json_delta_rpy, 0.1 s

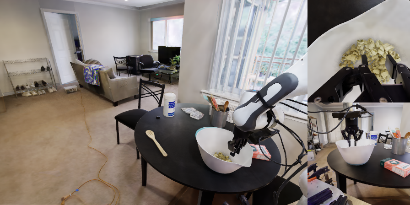R 355 -61 150, 1 0 -100, -19 98 0, 34. Camera -98 523 706, 87 -26 -41, -29 -96 1

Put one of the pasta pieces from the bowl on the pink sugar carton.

{"arm": {"position": {"x": 0.2, "y": 0.8, "z": -1.3}}}
